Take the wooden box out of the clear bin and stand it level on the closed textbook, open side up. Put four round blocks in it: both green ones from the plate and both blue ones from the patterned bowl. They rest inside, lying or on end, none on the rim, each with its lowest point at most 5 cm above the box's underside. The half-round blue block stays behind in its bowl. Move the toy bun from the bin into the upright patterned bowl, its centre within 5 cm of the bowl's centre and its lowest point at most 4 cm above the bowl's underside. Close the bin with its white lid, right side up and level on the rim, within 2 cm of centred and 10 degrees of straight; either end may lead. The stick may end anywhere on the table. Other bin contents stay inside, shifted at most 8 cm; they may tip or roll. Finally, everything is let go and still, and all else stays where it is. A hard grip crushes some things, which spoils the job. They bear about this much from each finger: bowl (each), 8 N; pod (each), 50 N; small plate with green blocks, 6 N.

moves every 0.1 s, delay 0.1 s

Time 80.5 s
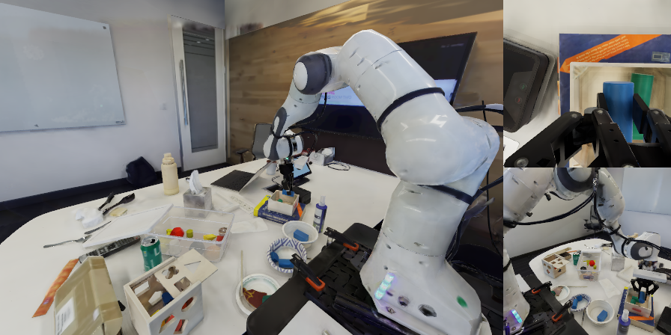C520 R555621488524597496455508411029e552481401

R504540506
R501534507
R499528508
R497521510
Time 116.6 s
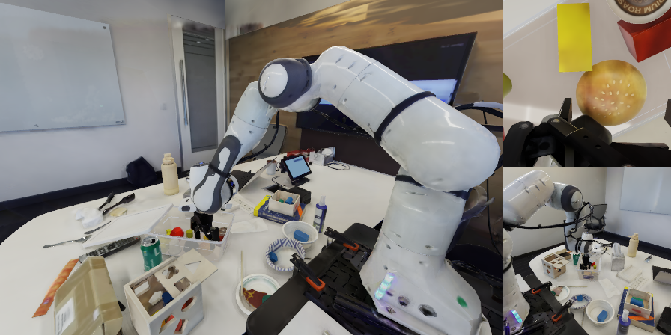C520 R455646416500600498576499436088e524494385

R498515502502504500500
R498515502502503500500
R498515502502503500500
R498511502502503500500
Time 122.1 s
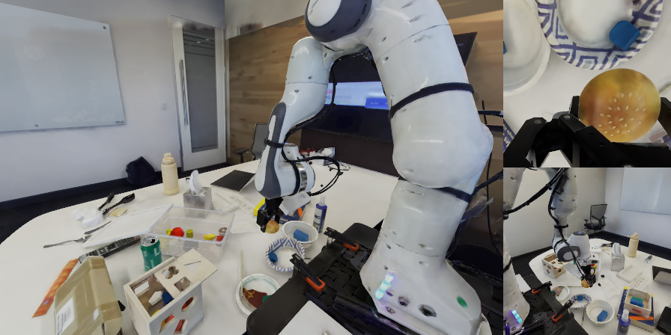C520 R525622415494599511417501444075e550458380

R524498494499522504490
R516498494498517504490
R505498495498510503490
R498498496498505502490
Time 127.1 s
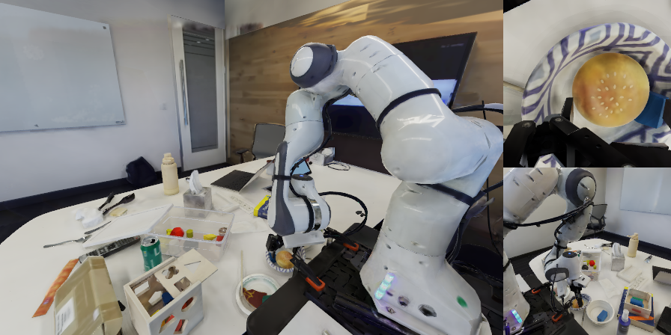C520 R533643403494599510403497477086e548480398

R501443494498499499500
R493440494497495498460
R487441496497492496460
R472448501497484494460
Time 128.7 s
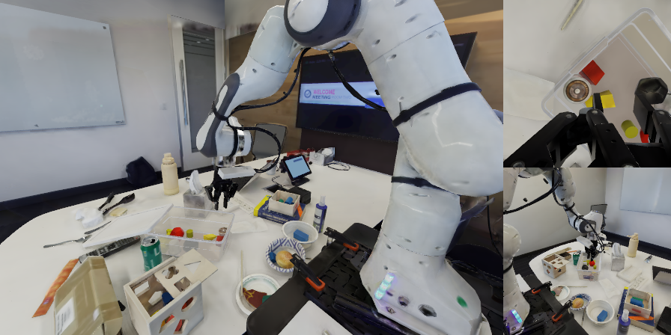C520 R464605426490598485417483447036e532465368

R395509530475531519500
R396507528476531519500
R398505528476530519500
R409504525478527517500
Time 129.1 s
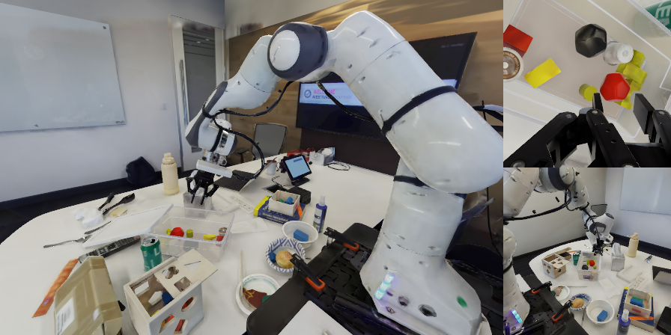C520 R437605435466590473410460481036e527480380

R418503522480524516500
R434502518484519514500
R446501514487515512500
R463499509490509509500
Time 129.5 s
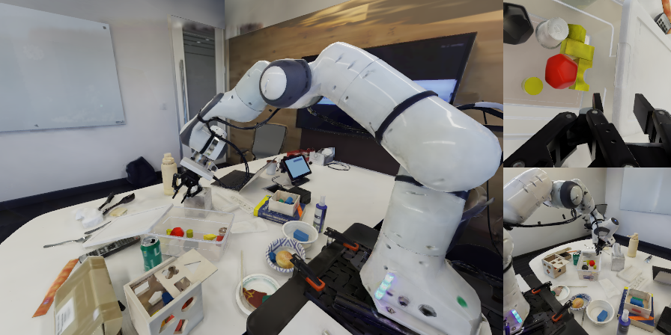C520 R419607441449581470415448506036e525493386

R475498505493506506500
R484497502494503505500
R488496499495502504500
R491496498495501504500
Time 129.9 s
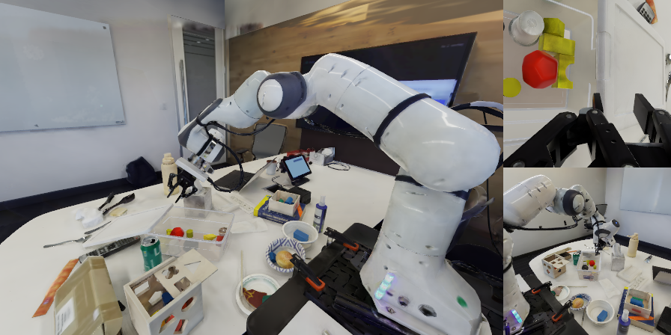C520 R415607442446579470416446510036e524499388

R492496497495501503500
R494497498496501503500
R496499499
R498500500
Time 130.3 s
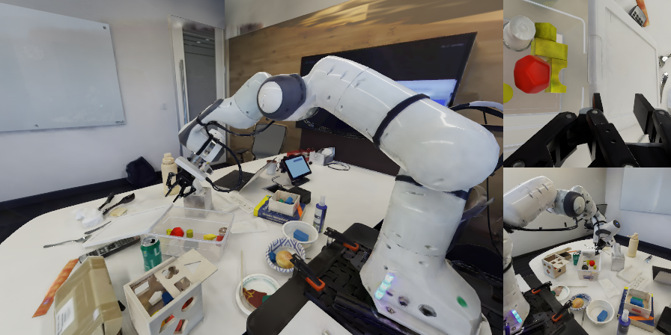C520 R413606442443576468418445514036e524500388

hold
hold
hold
hold
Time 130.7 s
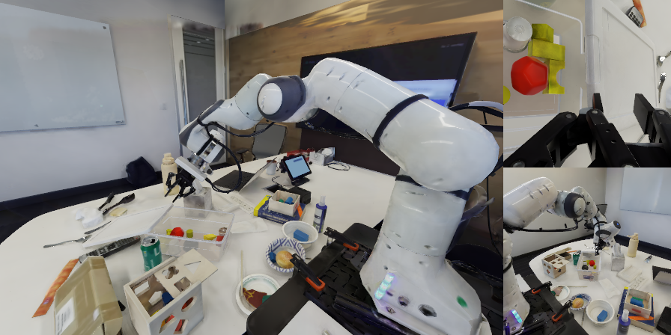C520 R412606442443575468418444514036e525501389

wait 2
R501504497502500506500
R500509495504501512500
R502517492507502520500
R506524489509503524500
R509527487510503525500
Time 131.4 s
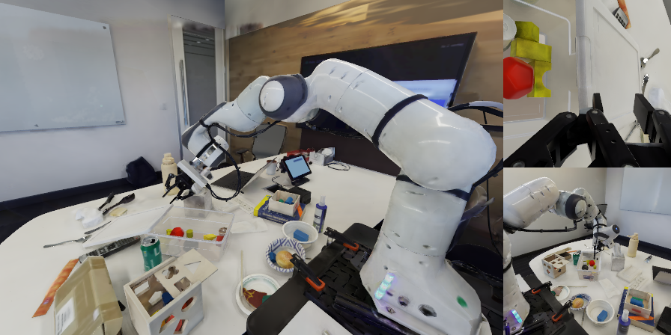C520 R410609440429564471430430514036e527502392

R510526487511503525500
R508521489510502521500
R505517490509502518500
R498515492507501512500
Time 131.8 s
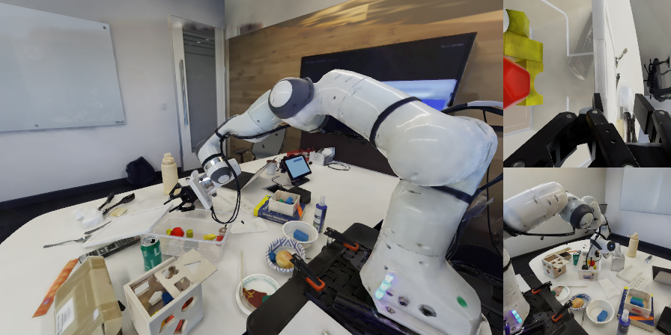C520 R411615438414546478452413510036e534507399

R491513491506500509500
R485512490504500506500
R480510492504500506500
R485508495503500504500
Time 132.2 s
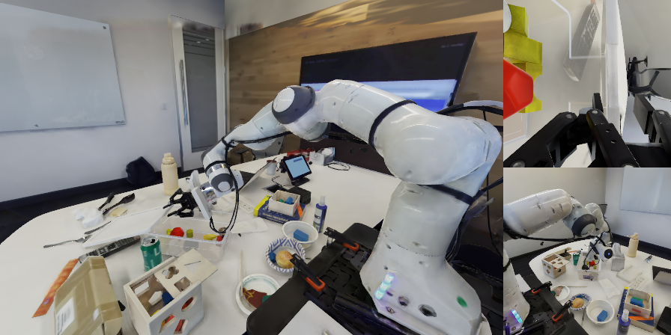C520 R408618435410538480460409507036e536513401

R490507498503500502500
R495506499
R496504498
R497503497
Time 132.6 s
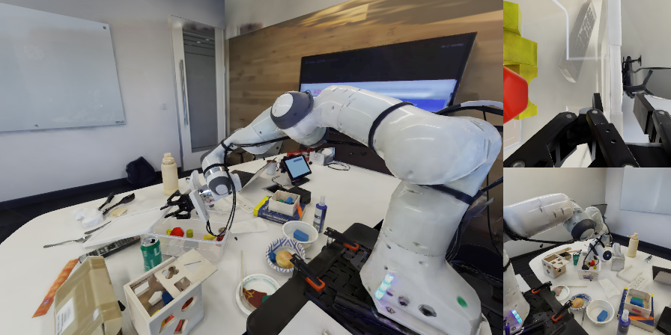C520 R407619436409537480461408507036e535515401

R497503496
R498500496502499499464
R499497498501499499464
R501497500501500499467
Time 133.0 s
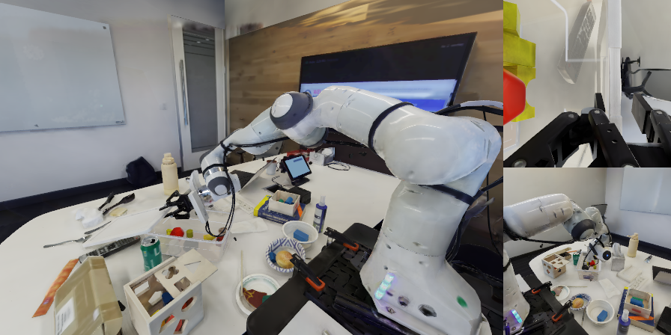C520 R405619435409536480462408506024e535516401

R502498501501500499477
R503499500501500499486
R503499500500500499487
R503499500500500499488
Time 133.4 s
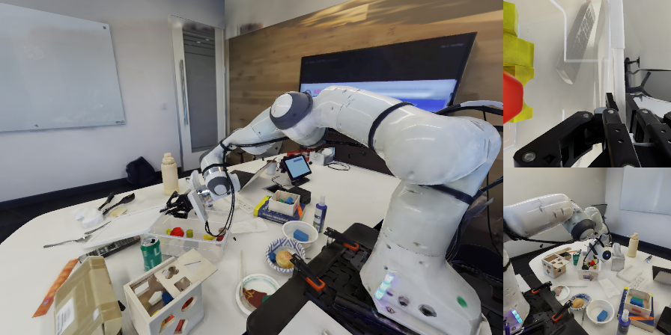C520 R405619435409536480462408505013e535516401

R503499500500500499488
R503499500
R503499500
R503499500
R503499500
R503499500
R502499500
R502499499
R502499499
R502499498
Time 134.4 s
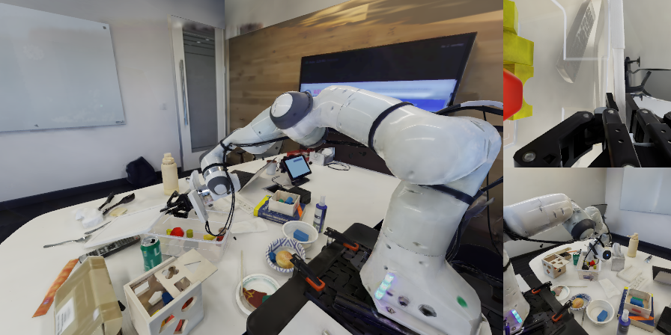C520 R406618435409537480462408505013e535515401

R502500498
hold
hold
hold
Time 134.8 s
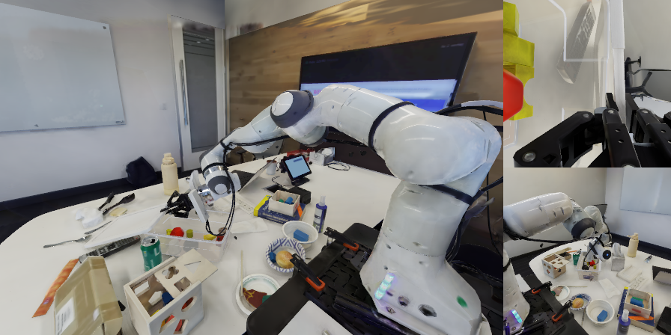C520 R406618435409537480461408505013e535514401

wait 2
R504489499500500501490
R509477499500500503490
R519469498501500505490
R526464497502501506490
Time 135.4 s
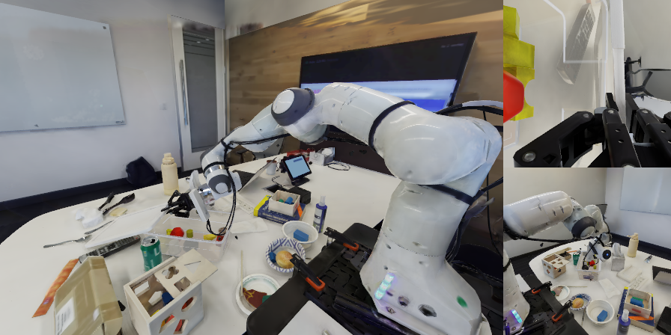C520 R408616435409537481462408506013e538511402

R540466495502501508490
R551470491502500509490
R565472488501500510490
R573472485501500512490
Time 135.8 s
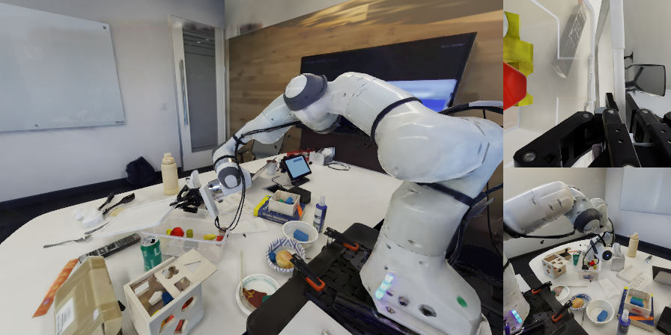C520 R421610435407533483466406505013e549502407

R579474484502500512490
R580475483502500512490e559463508
R578478482502500511490e554466503
R576482481502499509490
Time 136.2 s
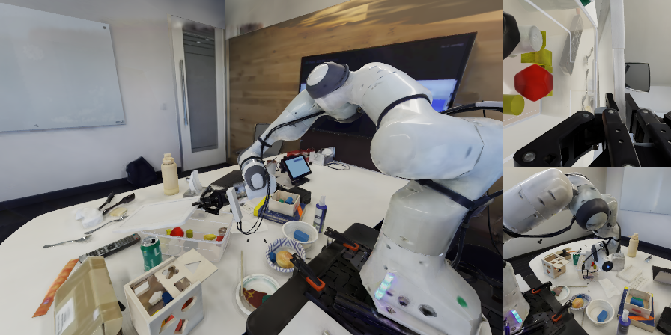C520 R447607431404525485474404506013e566494411

R569485483503499508490
R562486485503498507490
R549491487504497507490
R538496489504497507490
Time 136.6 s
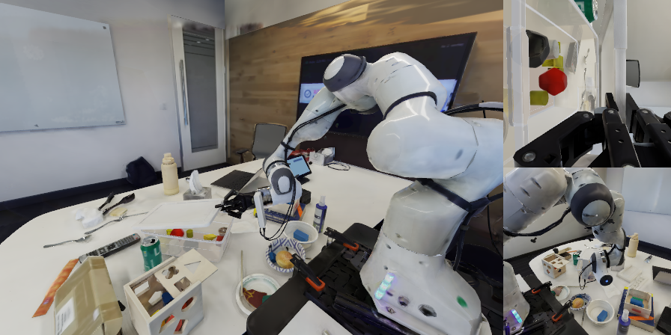C520 R469607427403521487478403507013e578488412

R524503492504497507490
R514509494503496506490
R503506496503496506490
R495502498503497506490
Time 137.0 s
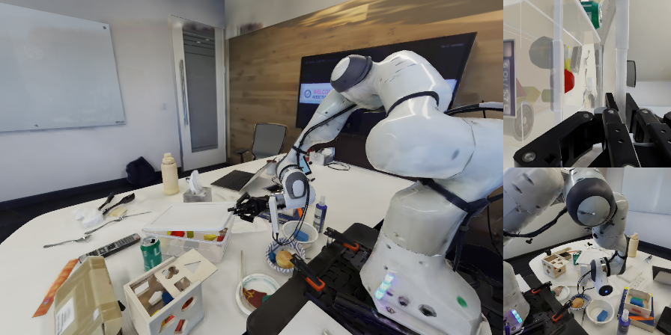C520 R478610425403519486480402505013e583488412

R492501499503497505490
R491499501502497504490
R491499501502497504490
R491499501502497504490
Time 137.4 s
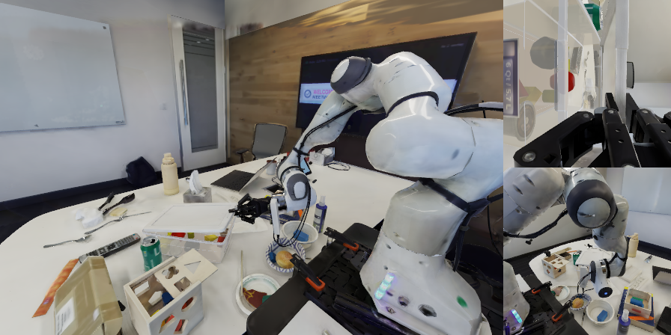C520 R479610424403518486481402505013e584489412

R491499502502498504490
R492498502501499504490
R493498502501499503490
R494497502
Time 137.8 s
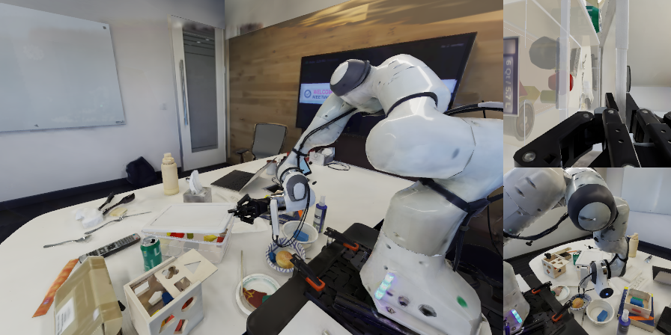C520 R478611424403516484483401503013e584491413

R496497502
R497498501
hold
hold
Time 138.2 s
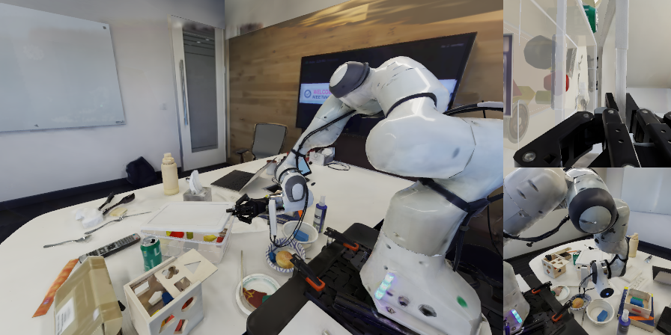C520 R476610425402514484485401503013e583492413

R502500501
R502500501
R502500501
R502500501
R502500501
R502500501
R502500501
R502500501
R502500501
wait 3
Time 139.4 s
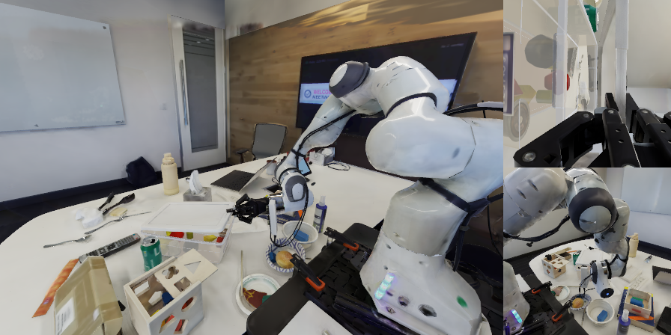C520 R476610425402515484485401502013e583492413

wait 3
R502504496
R503509493
R505513491499500499490
R505516491499500498490
R505519493
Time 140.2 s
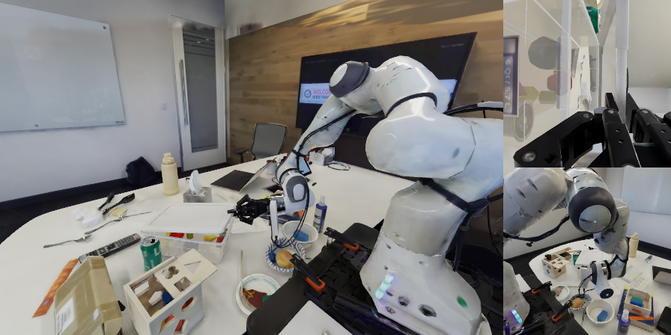C520 R478611424403516484484401503013e584492413

R506521494500500497490
R505519495500500498514
R504518495500499498509
R504517496501499498509
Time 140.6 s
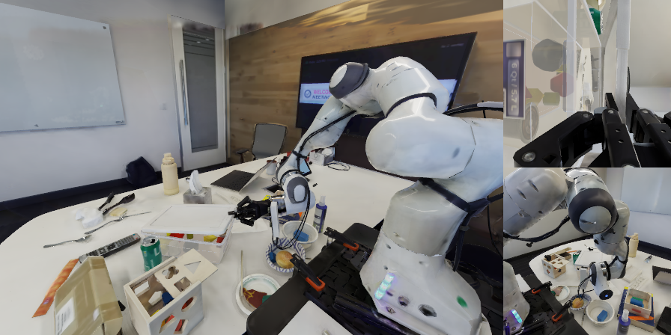C520 R479613423403517484483402504021e584492413

R501514496
R499511496
R498509496
R497508497
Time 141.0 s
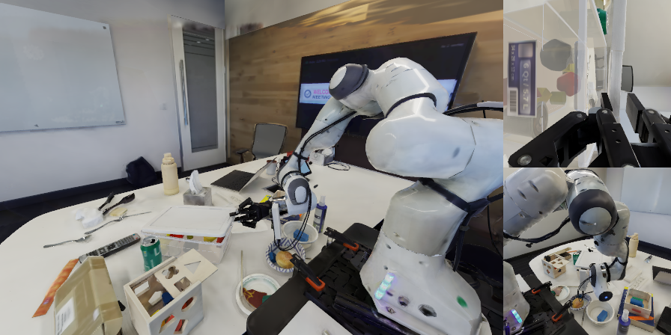C520 R480615423403517484482402504022e584493414

R498506498
R498504500
R499502502
R500501502
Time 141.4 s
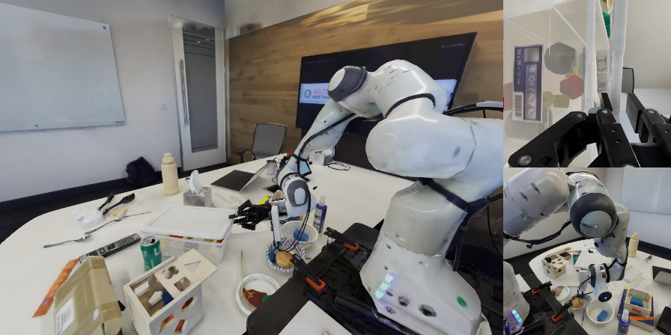C520 R479617422403518483482402503022e583495414

hold
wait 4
R506499499
R512499498
R518499497
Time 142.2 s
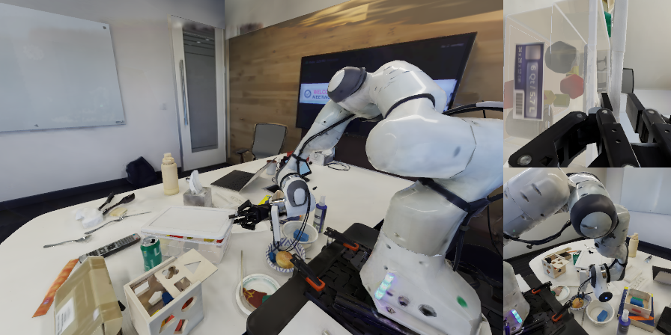C520 R479617422403518483481402503022e584495414

R523498496
R527493495499501500538
R528486493499501501538
R526477494498501500540
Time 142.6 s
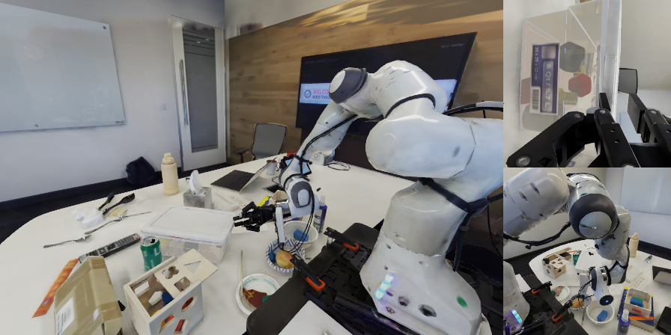C520 R485619422403520483480402503034e585494414

R524472495498500498540
R519470499497498492540
R514471502496497487536
R512471506494496479528
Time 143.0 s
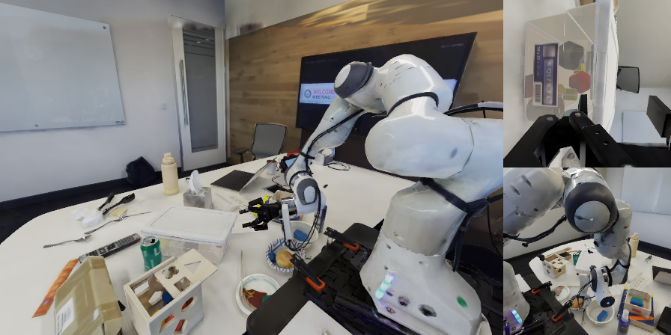C520 R490615424404523483476403504070e586488411

R510472508493495474519
R509472508492494471510
R509472507492495470500
R510476504493496474500
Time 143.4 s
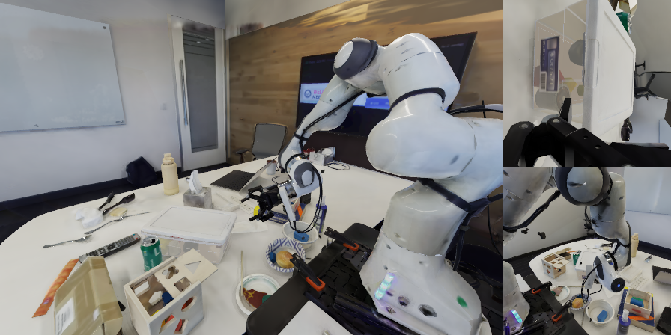C520 R492609429414544476453412508088e580475405

R512481502495498478500
R512489498496499485500
R513495494497501491500
R512499492497501494500
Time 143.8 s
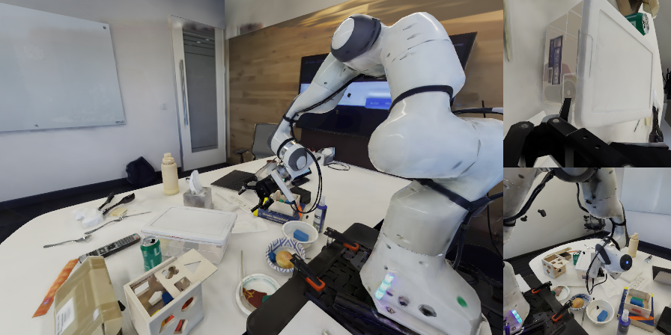C520 R492604432423557472439421509088e575467398

R511501492497501496500
R510500493498501497500
R507499493498501497500
R506498493
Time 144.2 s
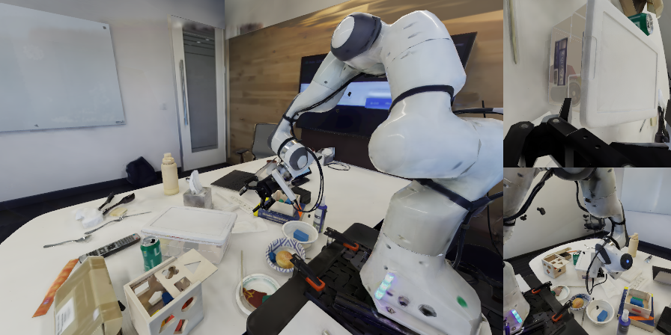C520 R494605431424558471438423510088e574466398

R504497495
R502497498
R501498499
hold
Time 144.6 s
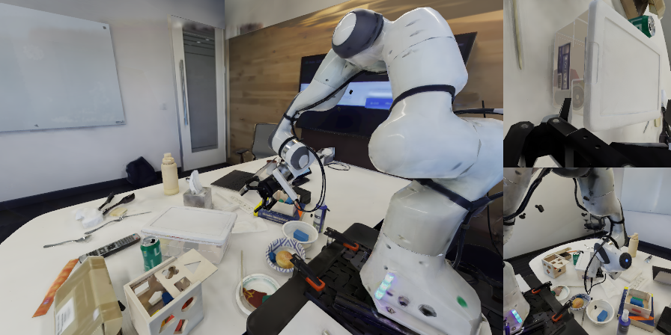C520 R495604430424559471436424511088e574464397

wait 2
R499502501
R499501501
R499501501
R499501501
R499501501
R499501501
R499501501
R499501501
R499501501
R499501501
R499501501
R499501501
R489504508502502498460
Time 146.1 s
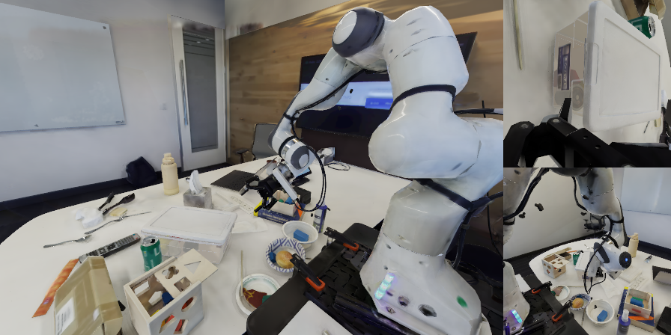C520 R495604430425559471436424511087e573464396

R478506515504504495460
R461508525506507491460
R447509532508509489460
R436511537509511487460
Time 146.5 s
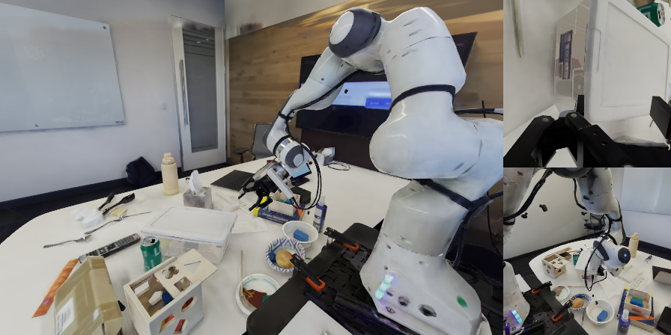C520 R488607435429567478430429509056e568465396

R431513540510512486460
R431515543510513486460
R432517544511514486463
R441518543510513487472
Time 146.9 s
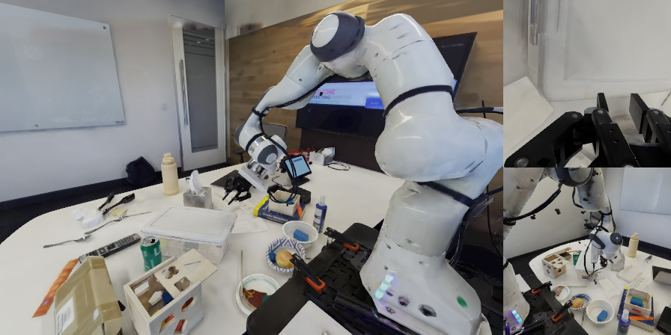C520 R466609447441581496420441510014e551471394

R448519541509511488481
R457524533506509490491
R464528527505507493500
R472532518503505496500
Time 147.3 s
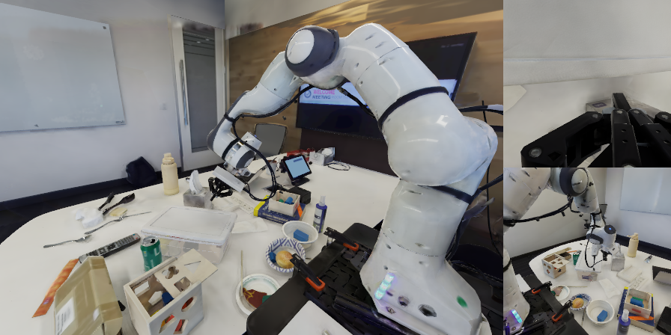C520 R453613454449586505415449512000e539479391

R478535512502504498500
R485532508501503499500
R488528505
R492519501
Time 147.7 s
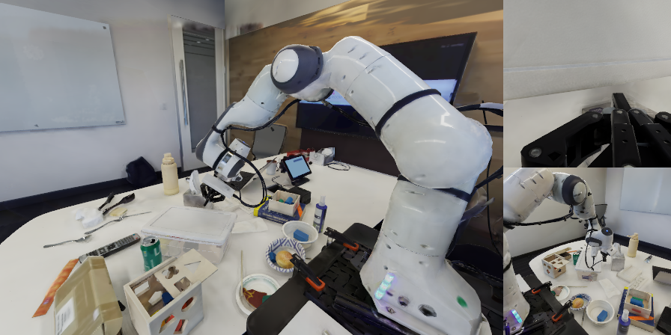C520 R447621454451587507414450513000e532486390

R495511498
R497506495
R498503492
R499503493
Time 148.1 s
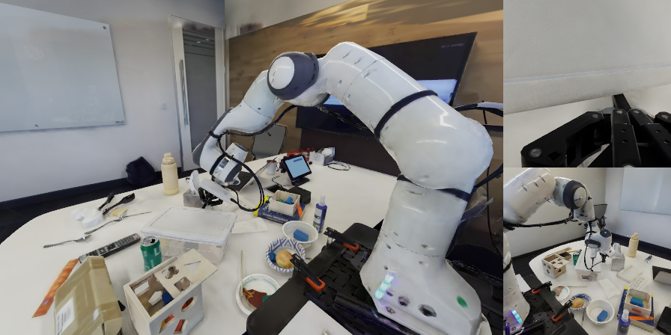C520 R445623453451587508414451512000e530489390

R501503495
R503504497
R504504498
R504504498
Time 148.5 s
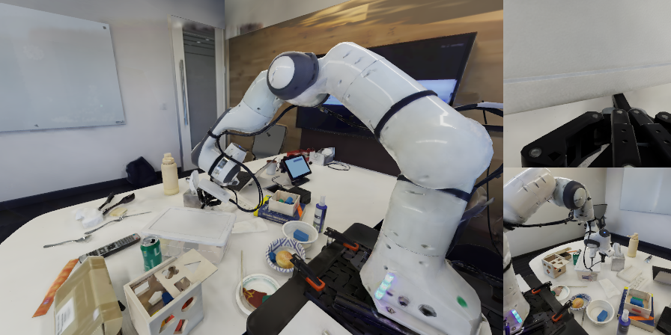C520 R444623452451587508414450512000e530489390

R504503498
R504503498
R503502499
R503501499
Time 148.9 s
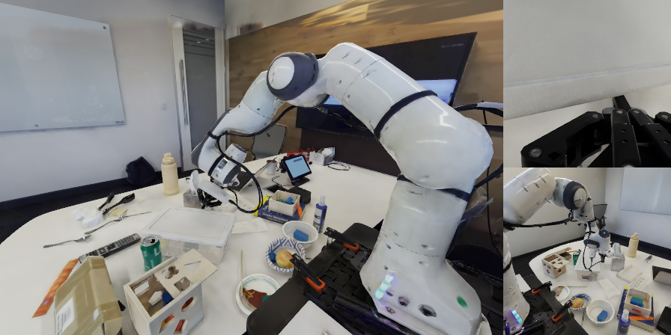C520 R444624452451587509414450514000e530490390

R502500499
R502499499
hold
hold
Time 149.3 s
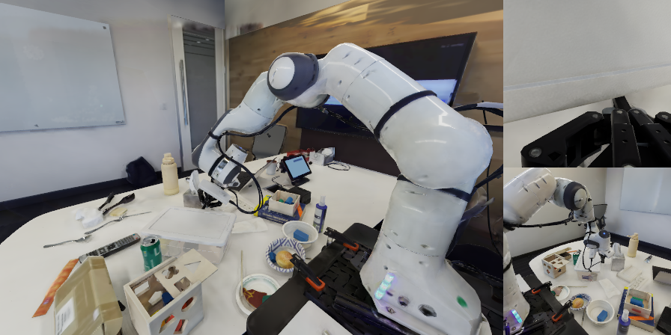C520 R445624452451587508415450515000e530490390

hold
hold
hold
hold
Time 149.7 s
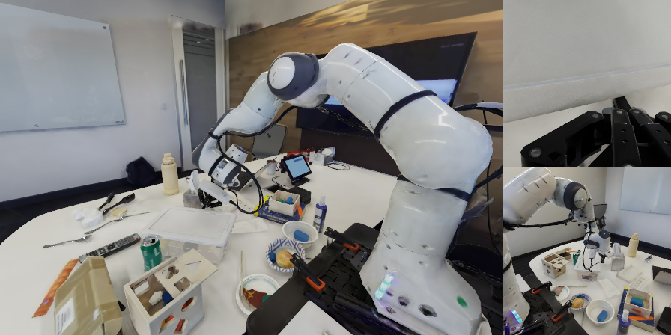C520 R445624452451587508414450514000e530490390

hold
hold
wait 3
R502493504
R504488509
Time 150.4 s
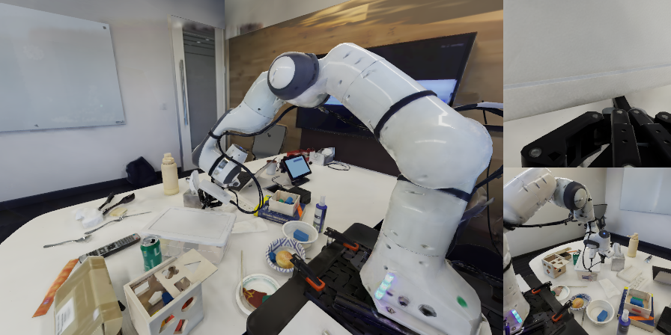C520 R445624452451587508414450514000e531489390

R510481508
R516476506
R524467500498499500540
R529458496498499500540
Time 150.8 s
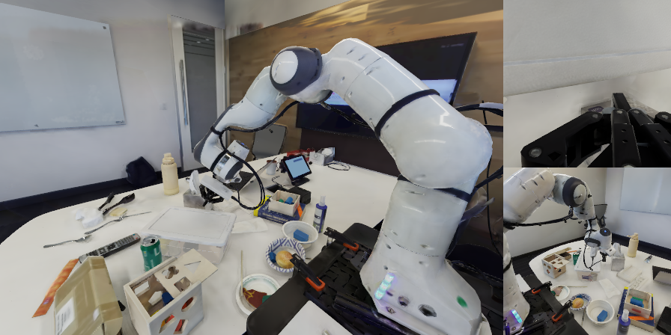C520 R448618455451586511415450514003e533484390

R531453493497499500540
R531450490497498500540
R527457489497498500540
R523465489497498499540
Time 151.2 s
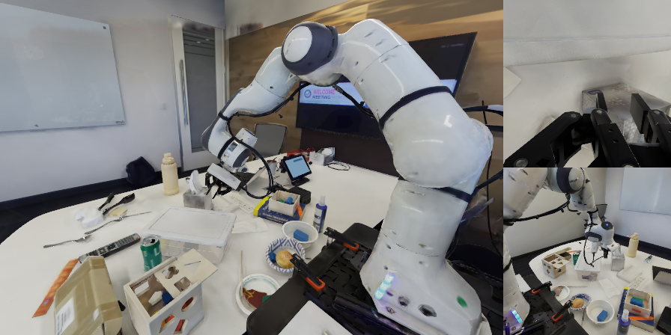C520 R456604455450586510415449514039e539473387

R516479490497499499540
R509490492497499499540
R504497494498499499531
R501501496498500500523
